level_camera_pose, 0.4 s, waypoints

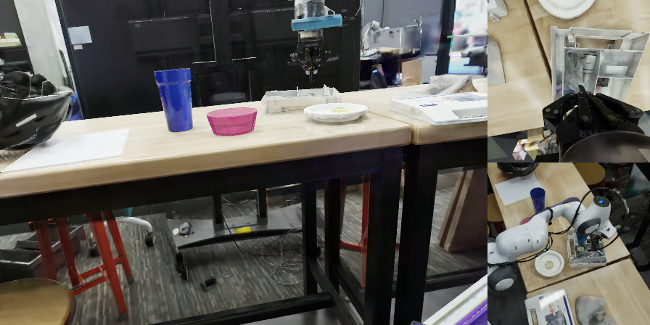R 208 93 1059, 1 100 -1, -100 1 10, 0. Camera 173, -3 32 95, 100 8 0
R552523515501600499400501510000

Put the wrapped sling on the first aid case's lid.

R553526519507600500401507515052
